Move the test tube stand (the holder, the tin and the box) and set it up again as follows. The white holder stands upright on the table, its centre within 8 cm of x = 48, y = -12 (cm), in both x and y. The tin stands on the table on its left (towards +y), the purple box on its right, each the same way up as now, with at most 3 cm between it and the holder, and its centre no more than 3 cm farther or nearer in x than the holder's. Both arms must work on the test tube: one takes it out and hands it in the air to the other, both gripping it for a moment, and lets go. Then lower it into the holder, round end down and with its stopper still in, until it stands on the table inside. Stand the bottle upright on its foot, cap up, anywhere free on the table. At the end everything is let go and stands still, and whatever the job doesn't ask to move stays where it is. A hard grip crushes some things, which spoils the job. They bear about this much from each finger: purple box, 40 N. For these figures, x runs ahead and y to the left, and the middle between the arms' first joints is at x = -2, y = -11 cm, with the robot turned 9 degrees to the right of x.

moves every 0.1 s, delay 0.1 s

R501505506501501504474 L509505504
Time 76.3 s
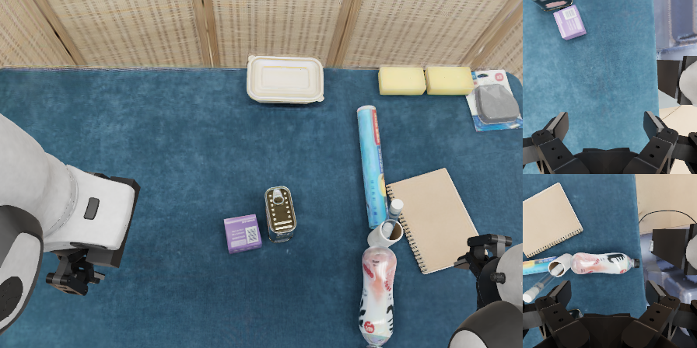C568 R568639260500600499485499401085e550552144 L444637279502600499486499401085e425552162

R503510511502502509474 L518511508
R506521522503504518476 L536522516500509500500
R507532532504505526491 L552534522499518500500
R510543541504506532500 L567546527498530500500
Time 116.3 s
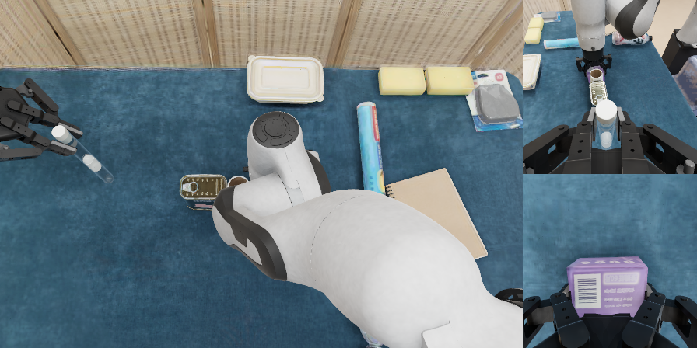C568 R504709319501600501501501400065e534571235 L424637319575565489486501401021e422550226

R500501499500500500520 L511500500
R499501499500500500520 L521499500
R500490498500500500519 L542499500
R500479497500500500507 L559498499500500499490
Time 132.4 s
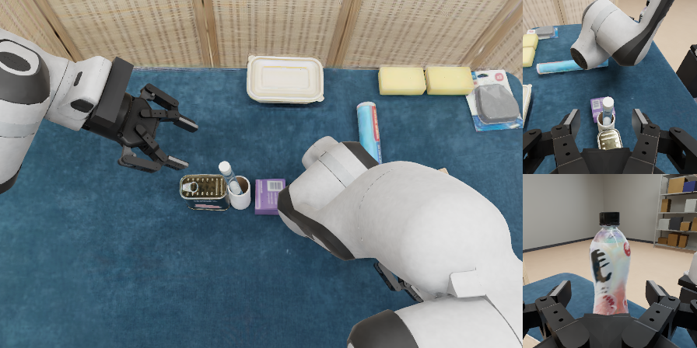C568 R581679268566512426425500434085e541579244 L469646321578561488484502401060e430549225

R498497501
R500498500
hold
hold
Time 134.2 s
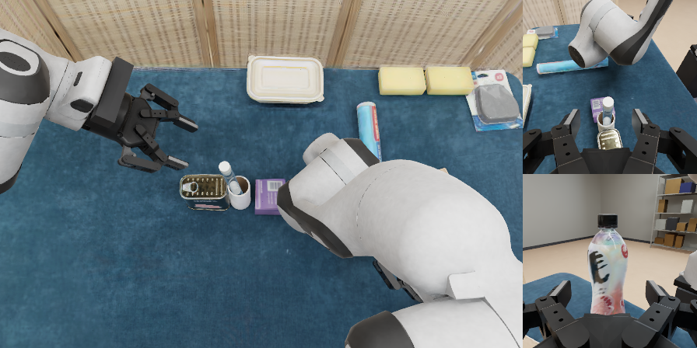C568 R580678269564513425424499435085e541578244 L469646321578561488484502401060e430549225

done
